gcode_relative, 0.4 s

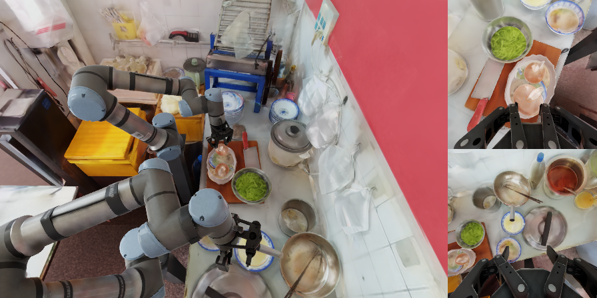R 350 -347 350, 20 -5 -98, -26 -96 0, 87. L 307 177 148, 11 -24 -96, -92 -40 0, 41. Camera 321 -504 1091, 0 58 -81, 100 1 0

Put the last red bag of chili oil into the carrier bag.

T1 G91 G1 X0.0 Y0.0 Z0.0 A0.0 B0.0 C0.0 S87.3
T2 G91 G1 X-0.3 Y-0.5 Z-11.7 A0.0 B0.0 C0.0 S0.1
